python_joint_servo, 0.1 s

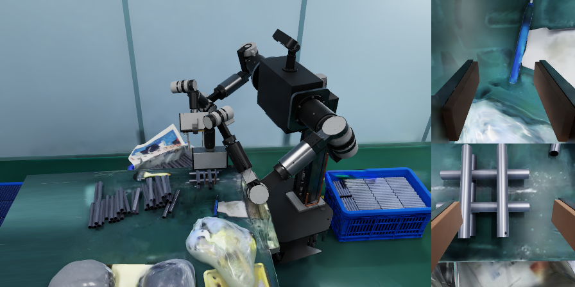R joints 164 -111 -110 -63 39 107 -25, 502 78 655, 14 54 -83, 97 -25 0, 58. L joints -147 -86 129 -102 -54 137 39, 516 320 646, 0 0 -100, -97 25 0, 36. Camera 905 1476 1674, -28 -78 -56, -94 34 0
right.servo_j([2.860, -1.932, -1.922, -1.106, 0.685, 1.859, -0.436])
right.gripper.move(0.058)
left.servo_j([-2.567, -1.502, 2.248, -1.775, -0.939, 2.387, 0.681])
left.gripper.move(0.036)

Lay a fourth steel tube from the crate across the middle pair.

right.servo_j([2.862, -1.927, -1.915, -1.118, 0.689, 1.869, -0.434])
right.gripper.move(0.060)
left.gripper.move(0.037)
